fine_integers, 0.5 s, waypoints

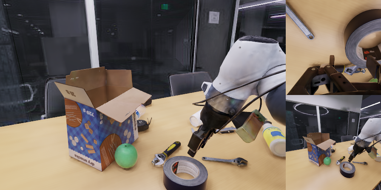R 418 108 90, 32 12 -94, -39 92 -1, 60. Camera 62 437 408, 88 -37 -29, -40 -92 -2
41802,10797,9040,-5583,27437,780,6009

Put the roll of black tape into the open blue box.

41807,11741,3972,-5360,27199,1073,5975
